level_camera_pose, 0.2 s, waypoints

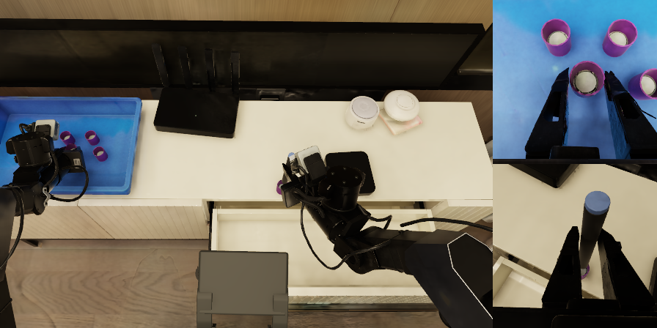R 106 706 341, -36 44 82, 91 -1 41, 14. L -406 805 429, -4 64 76, 100 0 5, 25. Camera 854, 2 90 44, 100 -2 0
R527677335464544582591499541014 L398701357496564576600500505025

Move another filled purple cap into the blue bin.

R526677335464544582591498541000 L399704357496565576600500505019
